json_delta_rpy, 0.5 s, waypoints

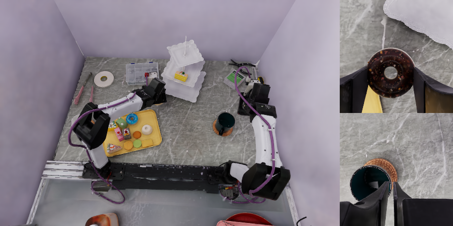R 293 -347 172, 64 -4 -77, -5 -100 0, 10. L 385 63 93, 70 -8 -71, 9 -98 20, 60. Camera -161 -13 972, 46 1 -89, 4 -100 1

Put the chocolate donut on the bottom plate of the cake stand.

{"right": {"position": {"x": 0.0, "y": -0.1, "z": 0.1}}, "left": {"position": {"x": 19.9, "y": -13.9, "z": 15.4}, "rotation": {"roll": 0.9, "pitch": -16.6, "yaw": -23.3}, "grip": 0.62}}
